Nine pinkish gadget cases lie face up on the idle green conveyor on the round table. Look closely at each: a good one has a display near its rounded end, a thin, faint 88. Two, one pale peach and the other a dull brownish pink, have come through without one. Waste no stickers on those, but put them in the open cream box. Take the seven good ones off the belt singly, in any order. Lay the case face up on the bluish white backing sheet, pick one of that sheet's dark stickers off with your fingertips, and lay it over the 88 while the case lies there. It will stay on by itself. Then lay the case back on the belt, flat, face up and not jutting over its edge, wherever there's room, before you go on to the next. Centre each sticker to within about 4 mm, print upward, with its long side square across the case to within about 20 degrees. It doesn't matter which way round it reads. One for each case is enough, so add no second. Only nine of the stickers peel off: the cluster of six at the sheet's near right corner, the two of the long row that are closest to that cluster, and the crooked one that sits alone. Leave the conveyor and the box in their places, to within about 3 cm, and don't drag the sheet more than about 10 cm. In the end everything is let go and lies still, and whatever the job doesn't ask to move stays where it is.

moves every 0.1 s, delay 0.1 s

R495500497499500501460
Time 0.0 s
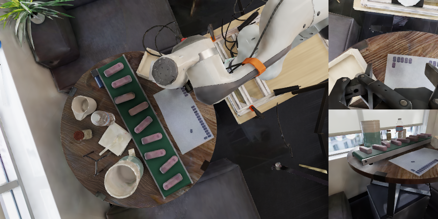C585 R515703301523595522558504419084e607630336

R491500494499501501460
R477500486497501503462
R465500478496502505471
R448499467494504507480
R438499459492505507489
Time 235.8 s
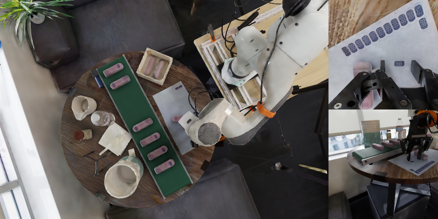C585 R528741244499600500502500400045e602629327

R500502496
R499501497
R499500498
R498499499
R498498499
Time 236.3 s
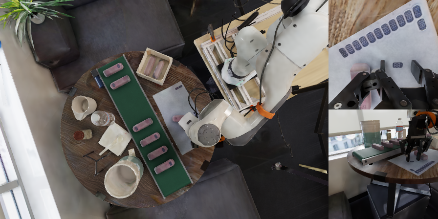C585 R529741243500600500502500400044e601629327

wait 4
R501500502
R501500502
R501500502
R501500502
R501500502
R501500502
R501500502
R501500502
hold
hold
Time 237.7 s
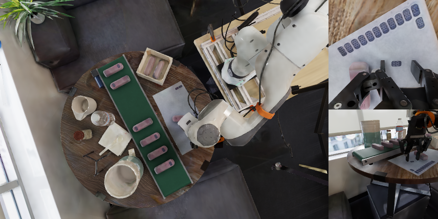C585 R528741242500600500502500400044e601629326

hold
hold
R500500500501499500484
R500501500501499500484
R500502500500499500486
R499504500500499500495
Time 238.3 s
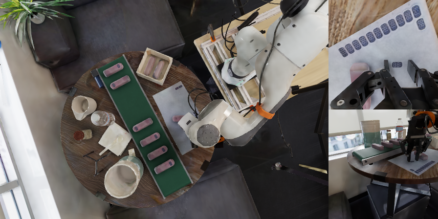C585 R529741242501600500502500400031e601629326

R499506500
R499507500
R499507500
R498505499
R498504499
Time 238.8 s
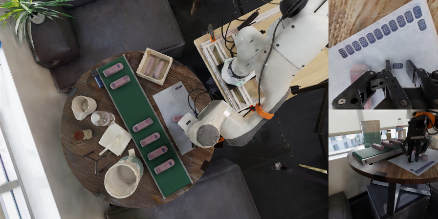C585 R529742243501600501502501400028e601629326

R498503499
R498503499
R498503499
R498503499
R497502499
R498502499
R499502499
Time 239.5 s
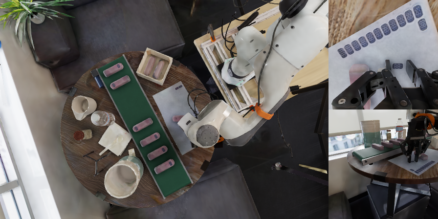C585 R528743242501600500503500400028e600629326

R499502500
R500502500
hold
hold
R500502500500501500472
R500502500500501500472
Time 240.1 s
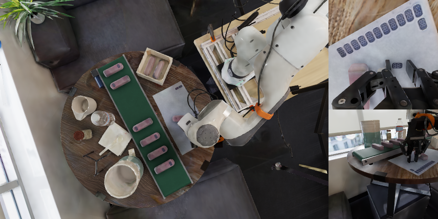C585 R528743242500600500503500400028e600629326

R500502501500501500474
R501502501500501500483
R501502501500501500484
R501502501500501500484
R501502501500501500484
R501502501
R501501501
R501501501
R501501501
R501501501
hold
R501496501
R501490501
R501476501
R500462502
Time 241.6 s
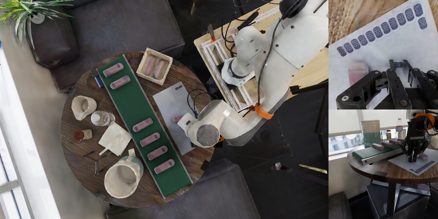C585 R528742242500600500503500400016e601629326

R494457508
R488457515
R475468529
R463478540
R459486543502500498490
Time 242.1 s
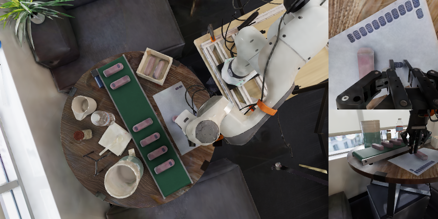C585 R522733245498600498503498400016e603629329

R460490542502500498490
R473493530502500497490
R483496518502500497490
R493500508502500497490
R498504503502500498490
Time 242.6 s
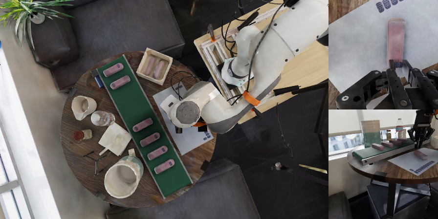C585 R510733258499600499502499400016e601629330

hold
R499498501
R498495500
R498494500
R498493500
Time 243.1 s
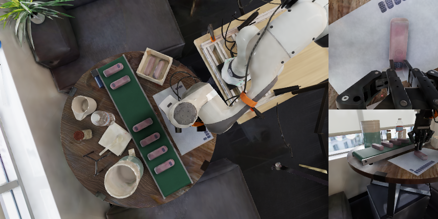C585 R510735258500600500503500400016e600629329

R498493500
R498493500
R499494500
R500496501
R502498502
R503499502
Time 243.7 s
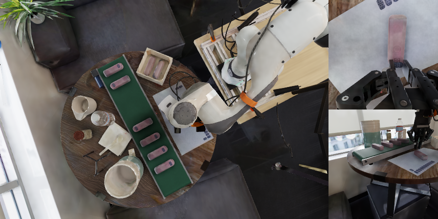C585 R509734258499600499502499400016e600629329

R503500501
R502500501
hold
hold
hold
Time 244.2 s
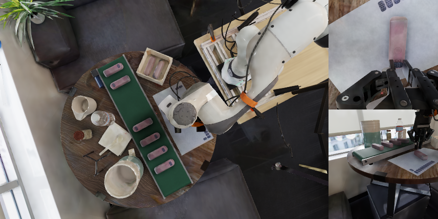C585 R510734258500600500502500400016e600629329

hold
R501500499
R502501499
R502503499
R502505499
R502506499
R502507500
R501507500
R501507500
R501507500
R500506499
R500506499
R500505499
R499504498
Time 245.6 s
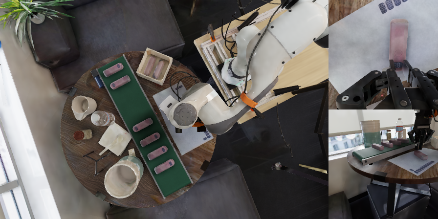C585 R510734258501600501503501400016e600629328

R498503498
R498501498
R499500498
hold
hold
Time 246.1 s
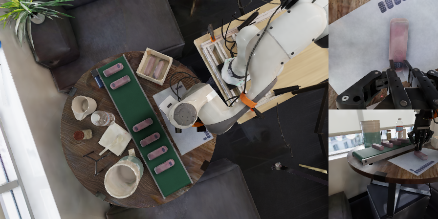C585 R510735258500600500503500400016e599629328

hold
hold
R501500499500500500528
R501500499500500500528
R501500500500499500528
R500500500500499500520
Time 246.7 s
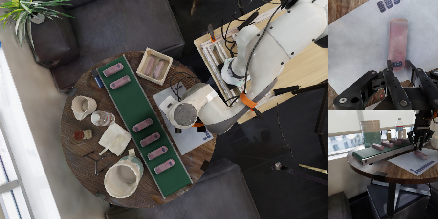C585 R510735258500600500502500400029e599629328

R508504500500500500511
R515508500
R522513500
R526516501
R521510502
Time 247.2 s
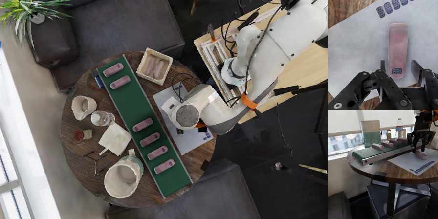C585 R513739258500600501503501400044e600629328

R514504502
R508499502
R505496501
R504496500
R504497500
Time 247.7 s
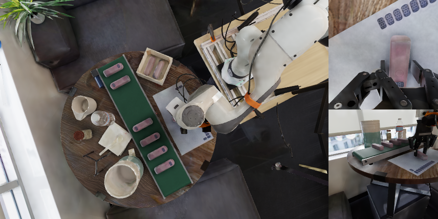C585 R517741258500600502503502400044e602629329

R504497500
R504498499
R503499499
hold
hold
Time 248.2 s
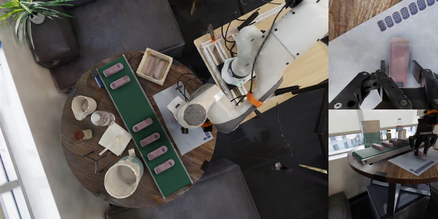C585 R518740258500600501502501400044e603629330

hold
hold
hold
R499500500500499499460
R499500500500499499460
R499500500500499499460
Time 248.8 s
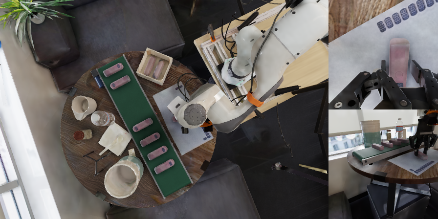C585 R518740258500600500502500400042e603629330

R499500500500499500468
R499501499500499500471
R499501499500499500471
R499501499500499500471
hold
